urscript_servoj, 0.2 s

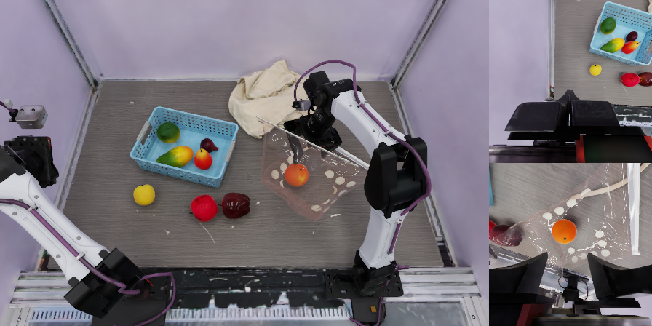R joints 16 109 96 -69 -8 -1, 334 -180 129, 8 18 -98, 32 -93 -15, 88. L joints 49 64 86 -78 28 40, 190 434 301, 68 6 -73, 3 -100 -6, 0. Camera -181 16 943, 52 -1 -86, -1 -100 0
servoj([0.2879, 1.9109, 1.6694, -1.2065, -0.1480, -0.0174]) # right
rq_move(3) # right
servoj([0.8595, 1.1157, 1.4940, -1.3527, 0.4942, 0.6919]) # left
rq_move(255) # left

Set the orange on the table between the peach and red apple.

servoj([0.3042, 1.9644, 1.6556, -1.1862, -0.1483, 0.0155]) # right
rq_move(0) # right
